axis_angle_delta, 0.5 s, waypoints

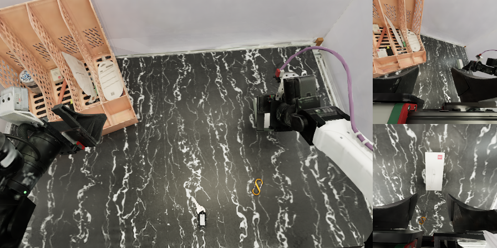R 421 -280 77, 52 -3 -85, -5 -100 0, 79. L 385 211 270, 90 -31 -31, -12 -86 50, 91. Camera 156 4 750, 38 -3 -92, -8 -100 0

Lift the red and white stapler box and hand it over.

right position: 2.7 -0.5 -4.9; rotation: -0.02 -0.09 -1.00 1.3; gripper: 7.8
